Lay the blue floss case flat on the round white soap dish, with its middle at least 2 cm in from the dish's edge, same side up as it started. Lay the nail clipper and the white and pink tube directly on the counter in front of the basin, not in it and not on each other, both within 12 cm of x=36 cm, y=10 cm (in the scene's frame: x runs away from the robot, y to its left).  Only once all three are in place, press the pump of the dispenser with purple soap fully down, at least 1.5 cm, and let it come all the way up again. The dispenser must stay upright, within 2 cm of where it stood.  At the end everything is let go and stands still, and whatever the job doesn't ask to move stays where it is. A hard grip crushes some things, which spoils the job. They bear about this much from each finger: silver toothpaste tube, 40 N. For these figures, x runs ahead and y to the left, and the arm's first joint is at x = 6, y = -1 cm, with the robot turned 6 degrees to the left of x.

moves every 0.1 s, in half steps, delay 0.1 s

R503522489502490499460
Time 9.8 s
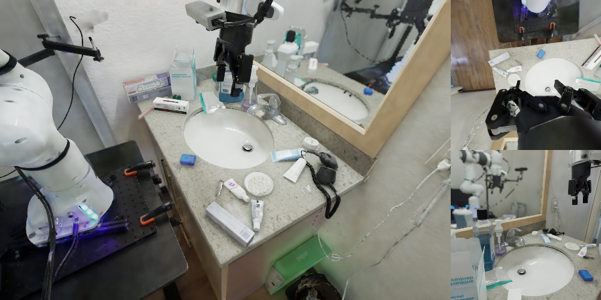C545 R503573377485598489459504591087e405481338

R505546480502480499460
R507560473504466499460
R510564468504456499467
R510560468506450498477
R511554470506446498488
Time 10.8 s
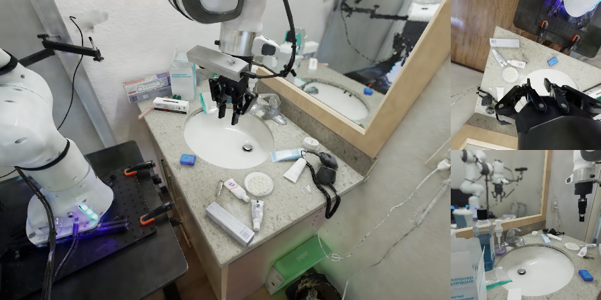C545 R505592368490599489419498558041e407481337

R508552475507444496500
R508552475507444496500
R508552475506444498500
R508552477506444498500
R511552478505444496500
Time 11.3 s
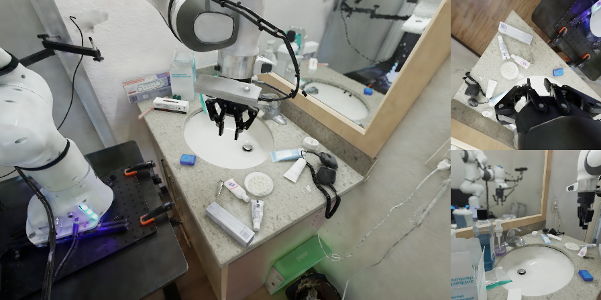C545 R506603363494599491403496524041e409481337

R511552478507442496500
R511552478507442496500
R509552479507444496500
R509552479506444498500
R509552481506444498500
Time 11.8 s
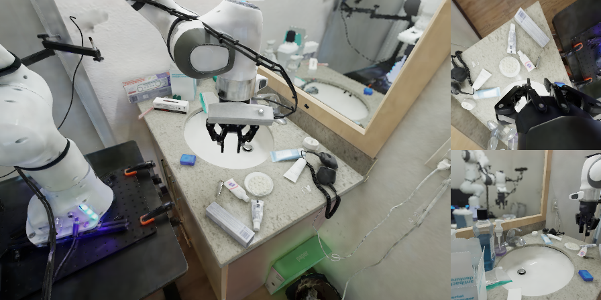C545 R507613358497600494401496489041e413482338

R510552483508444498500
R510552485510444497500
R508552485510446497500
R508554485510448497500
R509552487508454498500
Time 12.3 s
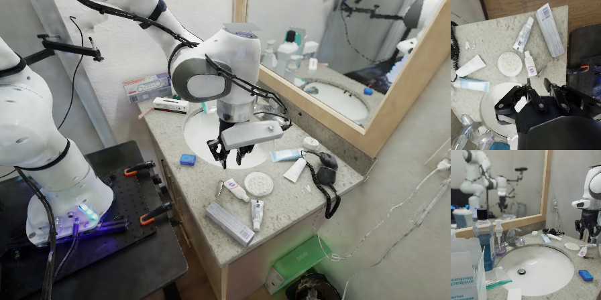C545 R508621355499600497409497459041e418483339

R508544492508462498500
R509538495506474498500
R508532498503482497500
R508526498503488497500
R508522500503492497500
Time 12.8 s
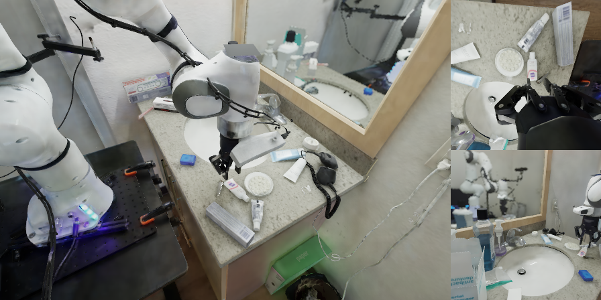C545 R509629353499600499417498444041e424484342

R506520498503494497500
R506520498
R506520498
R506514498
R506508498
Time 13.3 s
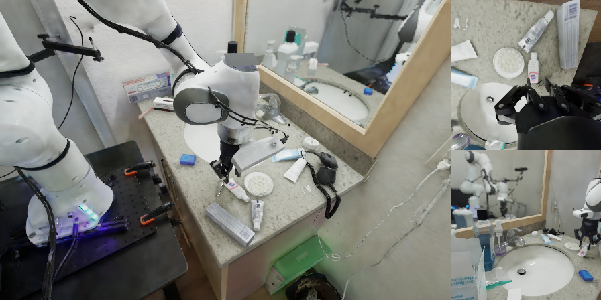C545 R509632352499600499418498443041e426485343

R506504500
R506500500
R504500501
hold
hold
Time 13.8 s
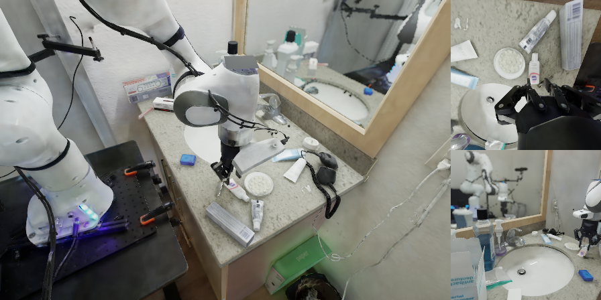C545 R510633352500600500418500442041e427486344

hold
hold
hold
R504514501
R508526500500498500500
R510526499
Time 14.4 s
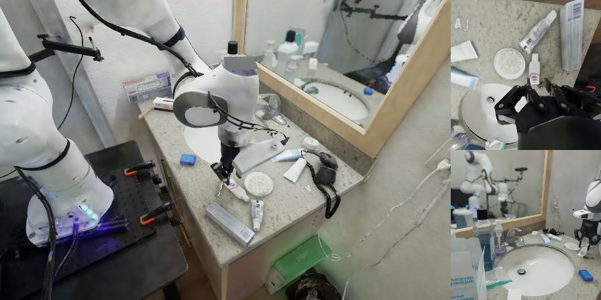C545 R510634352501600500418501442041e428486344

R508530500
R509528504
R510526506
R510518508
R510516506
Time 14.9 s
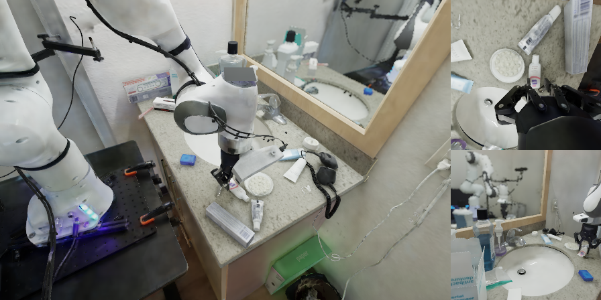C545 R510639352500600500419500442041e432488347

R512516505
R512516505
R510516506
R505514505
R505508505
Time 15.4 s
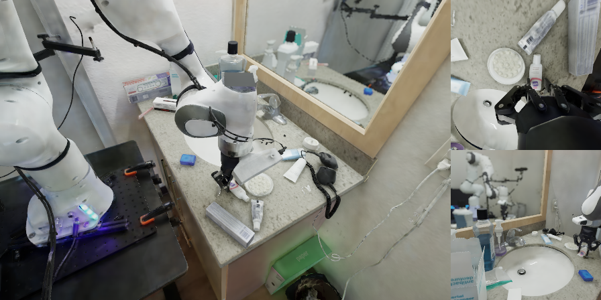C545 R510642352500600500419500442041e434489348

R507504502
R507502502
R507500504
R507500504
R507500504
R507500502
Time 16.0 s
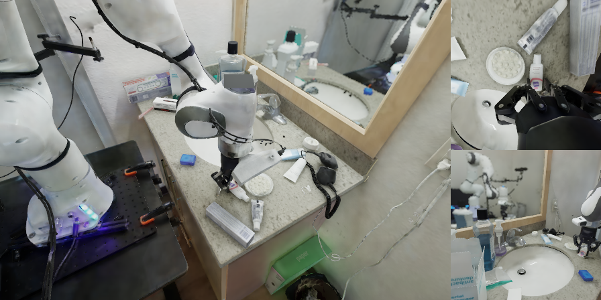C545 R510642352501600500419500441041e435489348

R506500500
hold
hold
hold
hold
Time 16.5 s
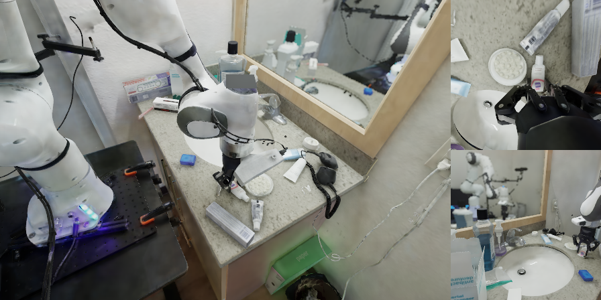C545 R511642352501600500419500442041e436490348

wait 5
R498498501501500502460
R498498501501500502460
R500498500500500500462
R496494499500500500467
R495496497500500500467
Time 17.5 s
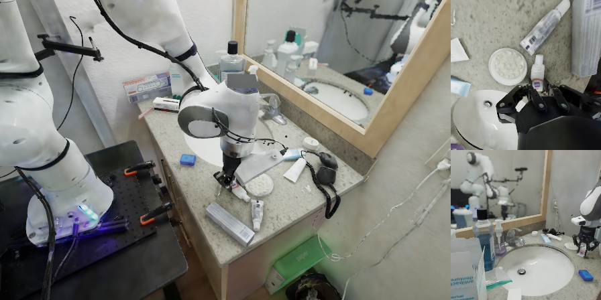C545 R511642352500600500419500442034e435489348

R495496497500500500467
R495494497
R497494497
R497494497
R498494499
R498468499
R498440499
R498420499
R499408502
R495430505
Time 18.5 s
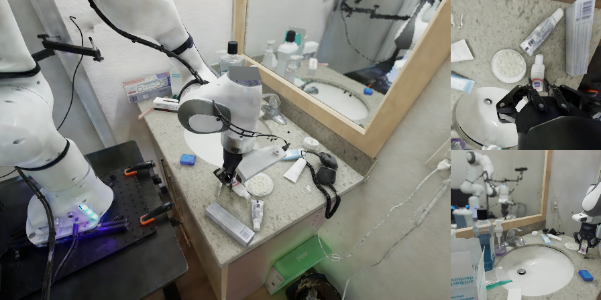C545 R511634351499600500420499440034e431487345

R494458508
R491484506
R491498505
R491504505
R493502504
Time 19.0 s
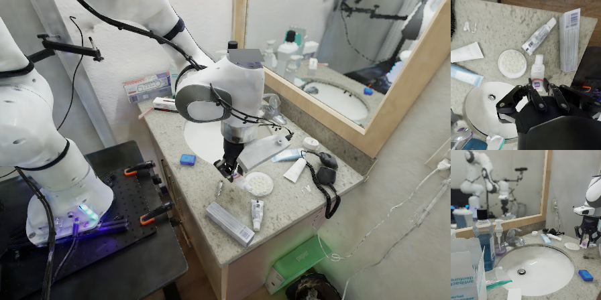C545 R511629351500600501419500441034e425485342

R495502505
R497500505
hold
hold
hold
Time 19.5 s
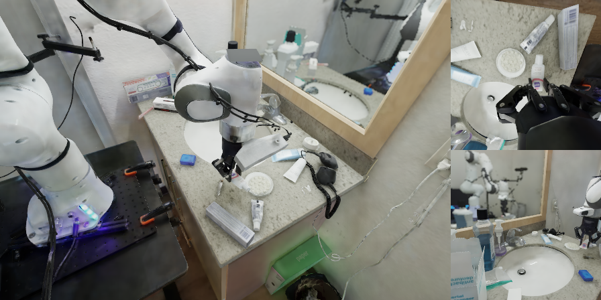C545 R510629352499600500419499442034e425485342

hold
hold
hold
hold
hold
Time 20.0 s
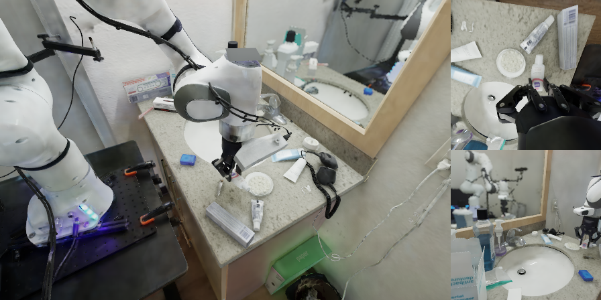C545 R510629352500600500419500442034e424485342

hold
R481500520
R459498540500502500490
R456498545
R447494556500506500490
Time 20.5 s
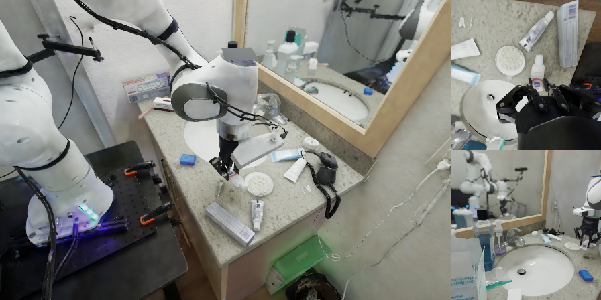C545 R507629356500600499418499442034e423484342

R440494560502508499490
R432492564502510499490
R444492553502508499490
R442492553502508499490
R441492556500510500490
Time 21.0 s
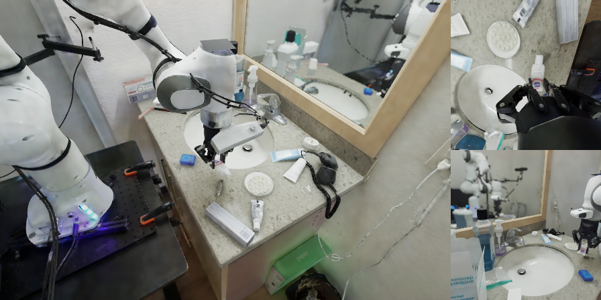C545 R495629367499600500416499446034e416482341

R434492563499510498490
R446494552499508498490
R444494555502510499490
R442492555502510499490
R436492563502512499490
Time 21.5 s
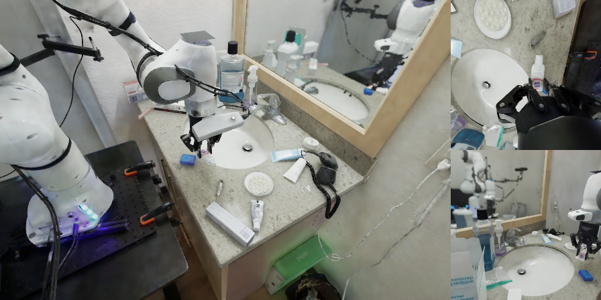C545 R484628378500600500413500451034e410482340

R446492554500510500490
R444494555502510499490
R441494558502510499490
R434494563502512499490
R445494556502510499490
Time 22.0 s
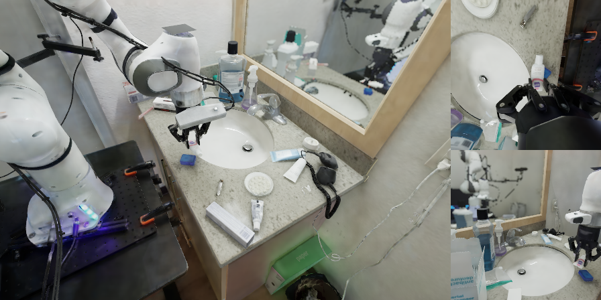C545 R474628387500600499411500455034e406481339

R443494559502512501490
R440494562502512501490
R433494568502514501490
R443494557502510501490
R443506557501510502490
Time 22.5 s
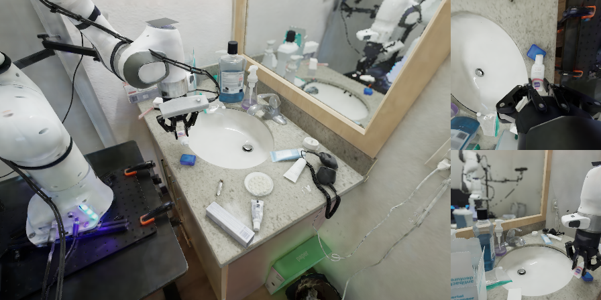C545 R462627399501600499408501460034e403481340

R444518555501512502490
R443528557501512504490
R452530551501510504490
R466542536501508504490
R482548526501506504490
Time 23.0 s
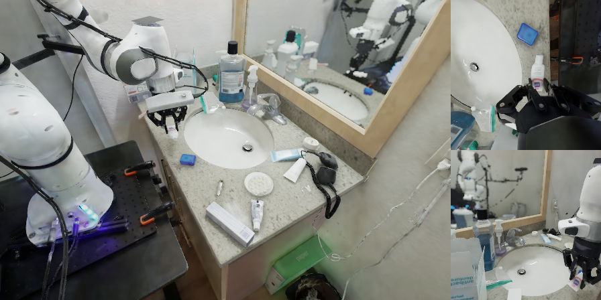C545 R454630407502600500407502464034e404481343

R490552517499504504490
R494548514499504504490
R494544514
R495538514
R497532513
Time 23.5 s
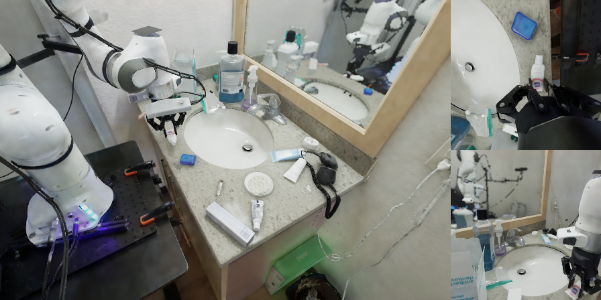C545 R452636407502600501406502466034e408482348

R499530513
R501530512
R501528512
R503524512
R503518512
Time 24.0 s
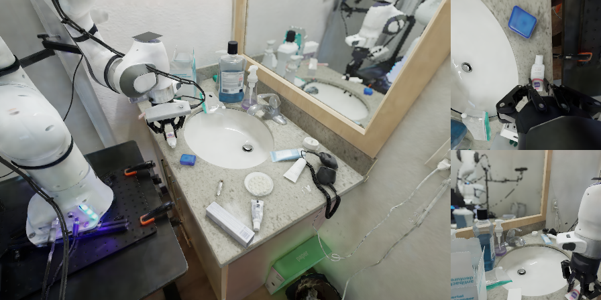C545 R452639407501600501406502466034e411483352

R505514511
R505512511
R505510511
R505510511
R504508507
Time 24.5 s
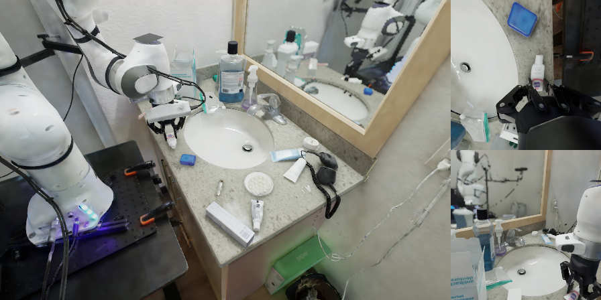C545 R452640408501600500406501466034e412483353

R505506503
R504504499
R501500498
hold
R498496499
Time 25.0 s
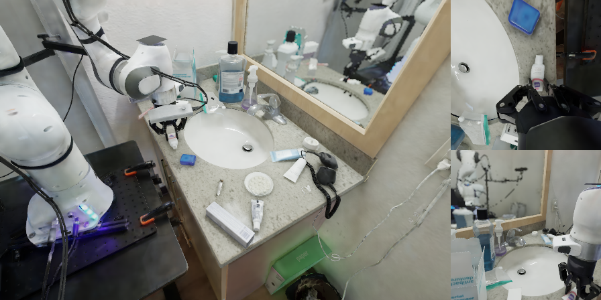C545 R452642409500600500406500466034e414484355

R498496499
R499496498
R499496498
R499496498
R499496498
R499496498
R499496498500500500519
R499496498500500500519
R499496496500500500519
R499498496500500500511
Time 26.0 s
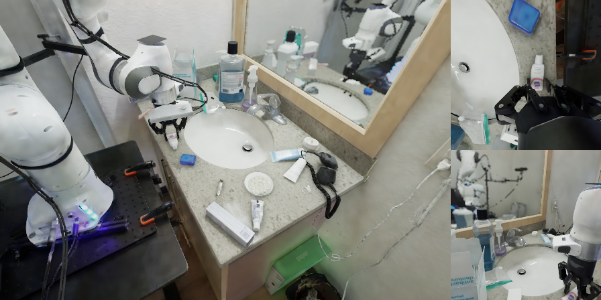C545 R453641409500600500406500466052e414484355

R497498497
R496500495
R496500495
hold
hold
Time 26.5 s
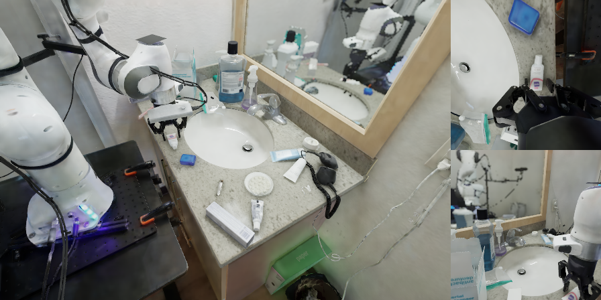C545 R452641409500600500406500466053e413483354

hold
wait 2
R500474500
R500446500
R511418487501508502500
R521398471502516499500
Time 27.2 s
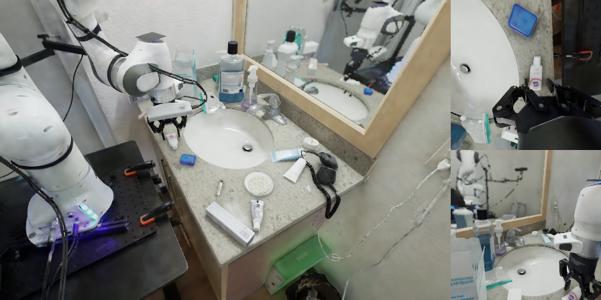C545 R453635407500600499405499469053e408482348

R534418451502524499520
R545444430502532499520
R537474432502530499517
R539494429500534500507
R541502429500538500500
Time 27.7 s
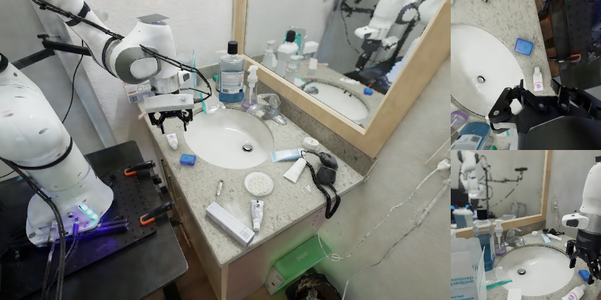C545 R460626397500600500401500484073e399481338

R537502438500532500500
R538504442500530500500
R537504446499528498500
R534504451499526498500
R532504458499522498500
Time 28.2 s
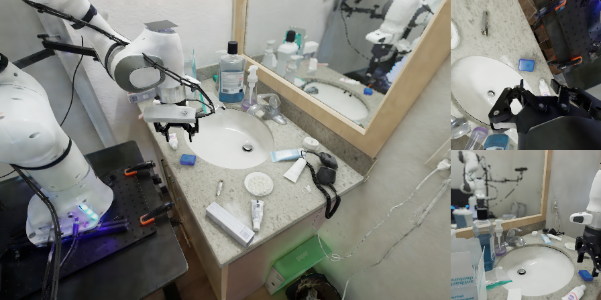C545 R466627385499600501400499505073e398481336

R527502470499518498500
R521508478499512496500
R518512483497508497500
R517518485499506496500
R517520487
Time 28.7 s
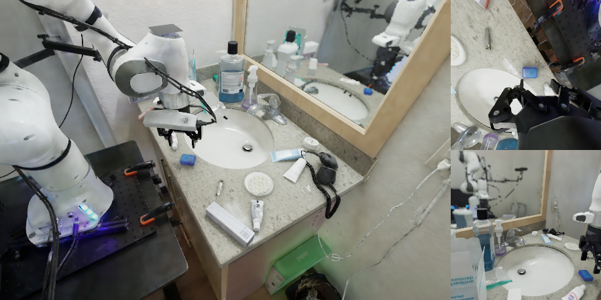C545 R468627382499600500401498511073e398481336

R520524488
R520526488
R520526490
R519522493
R517518495
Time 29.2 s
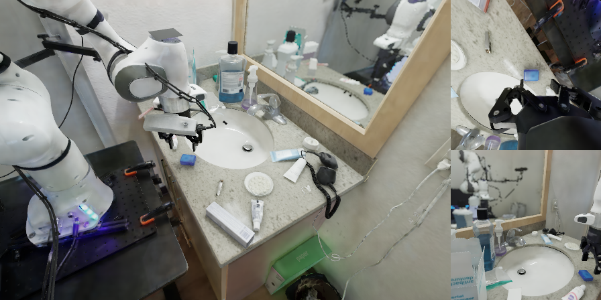C545 R469629380499600501401499513073e400481337

R516514498
R516512498
R514512498
R510508499
R507504502
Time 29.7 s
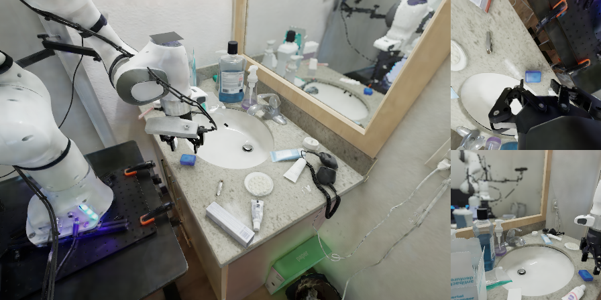C545 R470631379500600501401500512073e402481338

R505500503
R505498503
R502498501
hold
hold
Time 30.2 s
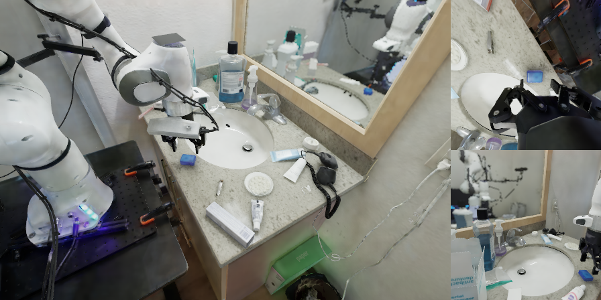C545 R471631380500600500401500512073e404481339

hold
R501516502
R502528501
R503538503
R502540501
R502538501
R502532501
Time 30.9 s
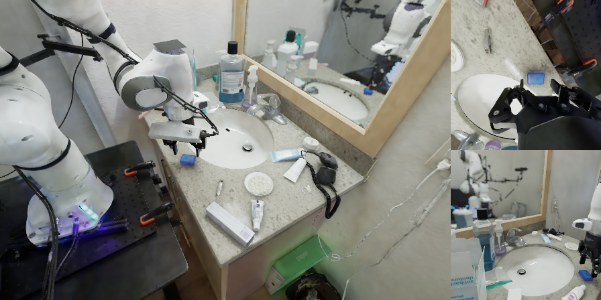C545 R471637380500600500401500512073e410482342

R503526503
R503524503
R503518503
R499516502
R496512499
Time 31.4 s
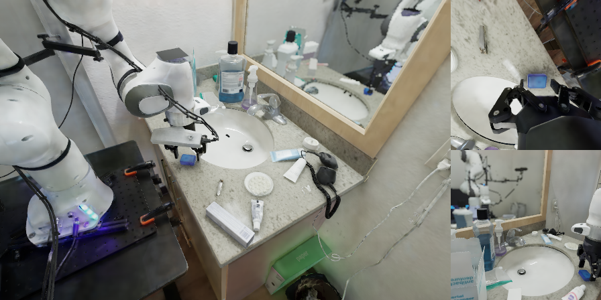C545 R472640380500600500401500512073e414482345

R496508501
R496506501
hold
hold
hold
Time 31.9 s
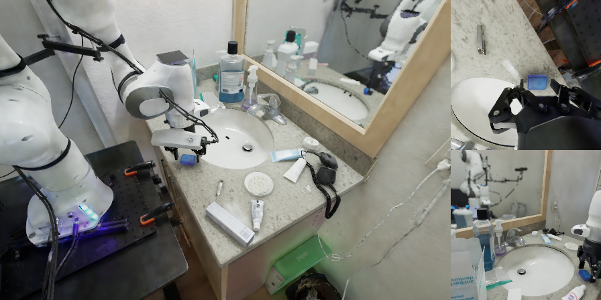C545 R471641380500600500401500512073e416483346

hold
R498500501500500500460
R496500501500500500460
R496500501500500500460
R496500501500500500460
R496500501500500500460
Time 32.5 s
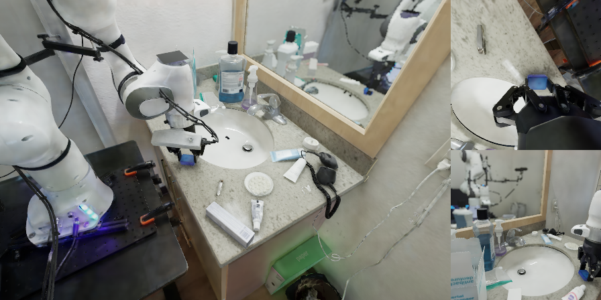C545 R472641380500600500401500512051e416483346

R496500501500500500460
R496500501500500500460
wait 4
R496472501
R496444501
R498422499
R499406498
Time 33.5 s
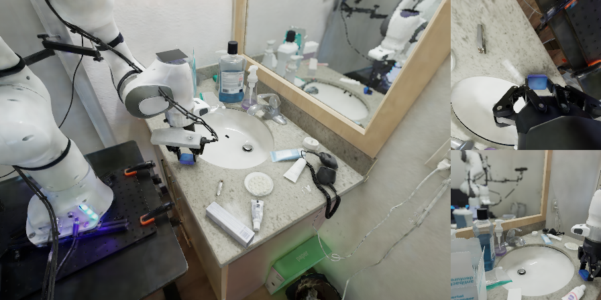C545 R471637380500600500401500512051e411482343

R501422496
R499444496
R496466495
R494482493
R496486493
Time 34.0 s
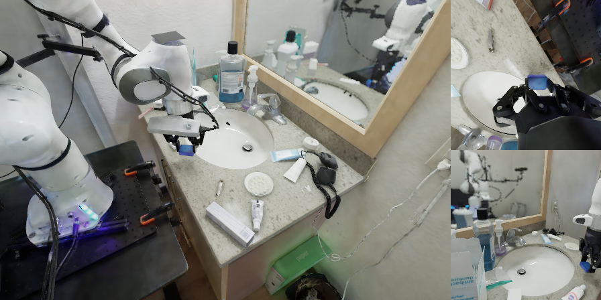C545 R471630380501600501401501512051e403481338

R498488494
R501488496
R503488497
R504492499
R504496499
